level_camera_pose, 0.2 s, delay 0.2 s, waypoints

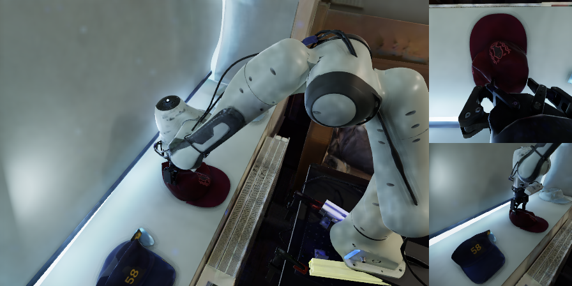R -123 831 586, 1 100 1, -44 1 -90, 87. Camera 905, 0 75 67, 100 0 0
R469708397501600501456501410087

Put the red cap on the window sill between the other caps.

R468707396501600500456501410087
